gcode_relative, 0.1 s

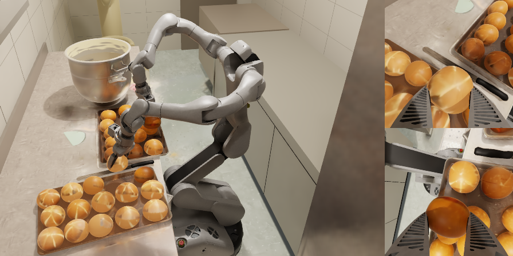R 180 -181 144, -16 0 -99, 98 13 -16, 91. L 423 116 141, 22 -36 -91, -85 -53 0, 93. Base. Camera 511 1461 1227, -27 -78 -56, -94 33 0

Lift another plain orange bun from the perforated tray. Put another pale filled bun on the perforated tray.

T1 G91 G1 X9.7 Y-6.0 Z-0.6 A1.1 B0.8 C-5.6 S88.4
T2 G91 G1 X-19.4 Y-19.8 Z-0.6 A-0.2 B0.3 C-1.1 S90.3
